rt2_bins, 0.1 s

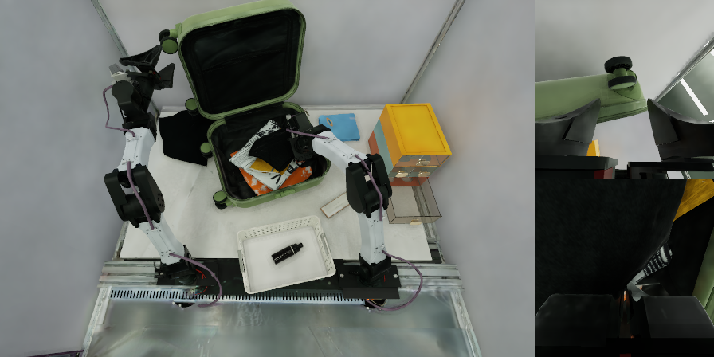R 437 -94 65, 44 11 -89, 32 -95 5, 0. L 566 350 435, 94 -17 30, -29 8 95, 78. Camera -161 2 956, 49 3 -87, 1 -100 -3

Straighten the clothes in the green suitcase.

0 128 129 128 128 128 128 255 128 128 128 128 128 128 16
